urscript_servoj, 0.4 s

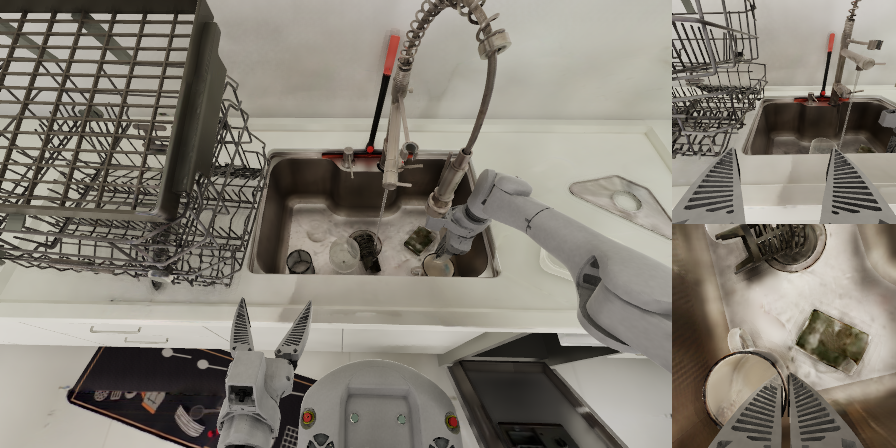R joints 15 -12 -90 -30 14 -27 63, 574 -156 51, -5 13 -99, 96 -25 -8, 7. L joints 128 -2 -9 -163 -5 18 -6, 338 260 333, 93 -1 -38, -2 -100 -1, 119. Camera 171 135 931, 51 2 -86, 2 -100 -1
servoj([0.2544, -0.2162, -1.5757, -0.5157, 0.2491, -0.4768, 1.0942]) # right
rq_move(241) # right
servoj([2.2280, -0.0406, -0.1583, -2.8467, -0.0940, 0.3065, -0.1012]) # left
rq_move(2) # left

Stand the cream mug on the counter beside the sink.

servoj([0.2387, -0.2516, -1.5064, -0.5905, 0.1837, -0.5153, 1.0939]) # right
rq_move(255) # right
